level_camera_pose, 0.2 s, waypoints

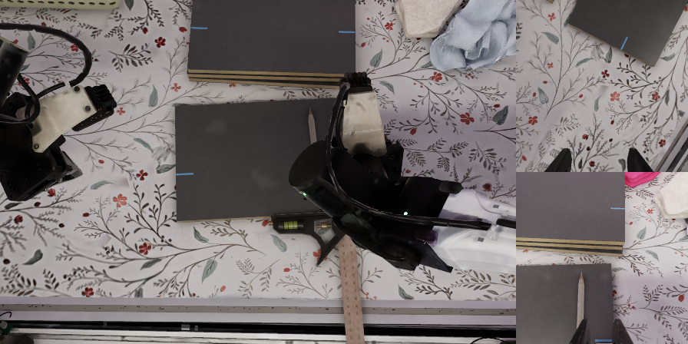R 102 778 292, -7 64 76, 100 4 6, 20. L -238 723 245, 30 94 17, 48 0 -88, 42. Camera 875, -1 95 30, 100 1 0
R525694323493564576600504506020 L441681311530594517548500412042

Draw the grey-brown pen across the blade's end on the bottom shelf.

R534693322494567574600500509020 L441681311530594517548500412043
